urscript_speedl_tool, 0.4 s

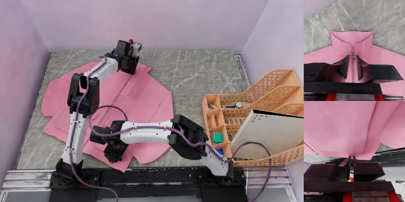R -152 909 253, -13 99 5, 90 14 -42, 7. L -89 896 735, 32 75 57, 90 -5 -44, 25. Camera 937, 2 86 52, 100 -2 0

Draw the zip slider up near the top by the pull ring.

speedl(in_tool([0.000, 0.000, -0.001, 0.00, 0.00, 0.00]), a=5) # right
rq_move(255) # right
speedl(in_tool([0.020, 0.000, 0.021, 0.00, 0.05, -0.01]), a=5) # left
rq_move(255) # left
